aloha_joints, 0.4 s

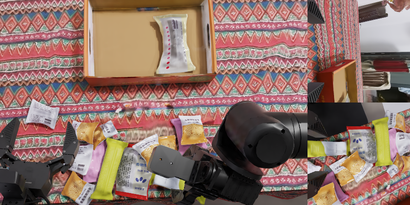R joints -64 -46 79 -135 -128 67 -62, 233 -53 75, 10 24 -97, 93 -37 0, 71. L joints 47 13 10 -142 13 14 -3, 374 240 118, 96 -13 -26, -14 -99 -2, 108. Camera 154 14 1016, 26 -1 -97, -5 -100 0
[0.827, 0.235, 0.169, -2.484, 0.225, 0.250, -0.057, 1.00, -1.123, -0.801, 1.374, -2.356, -2.238, 1.176, -1.075, 0.66]

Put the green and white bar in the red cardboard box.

[0.827, 0.235, 0.169, -2.484, 0.225, 0.250, -0.057, 1.00, -1.097, -0.805, 1.389, -2.391, -2.219, 1.164, -1.091, 0.65]
